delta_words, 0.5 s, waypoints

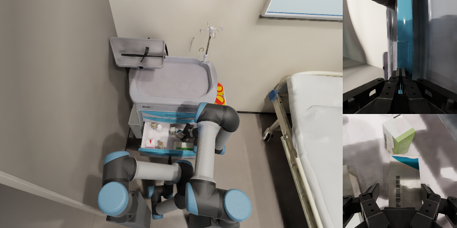R 140 1358 716, -42 85 33, 46 -11 88, 70. L 25 1312 497, 4 -58 82, 2 82 57, 1. Camera 1008, 2 82 57, 100 -3 0

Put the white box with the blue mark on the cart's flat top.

R up 7 near 10 tipnear 7 ccw 1 tipleft 2 open 1 L close 1
